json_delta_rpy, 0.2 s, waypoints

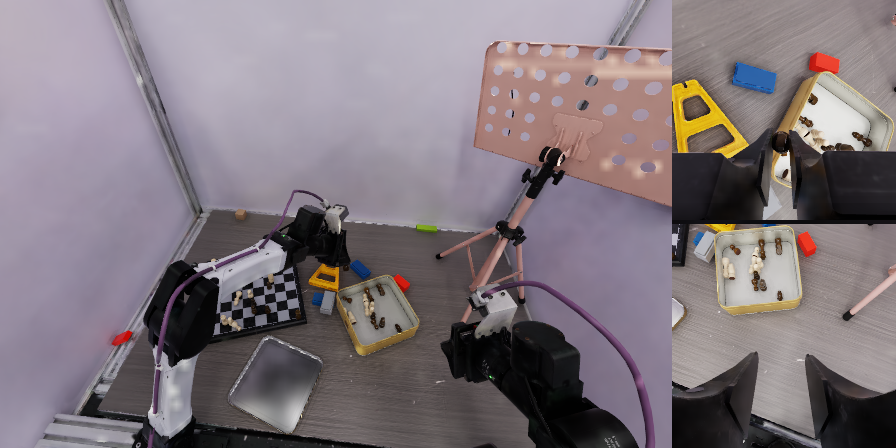R 183 -239 266, 80 29 -52, 34 -94 0, 45. L 459 -14 146, 54 -63 -55, -53 -77 36, 15. Camera -89 -22 828, 71 5 -71, 9 -100 3

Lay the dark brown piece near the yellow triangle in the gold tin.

{"right": {"position": {"x": -0.2, "y": -0.1, "z": -0.1}, "rotation": {"roll": 0.0, "pitch": 0.1, "yaw": 0.0}}, "left": {"position": {"x": -23.2, "y": -40.7, "z": -9.4}, "rotation": {"roll": -2.2, "pitch": 11.1, "yaw": 2.8}, "grip": 0.00}}
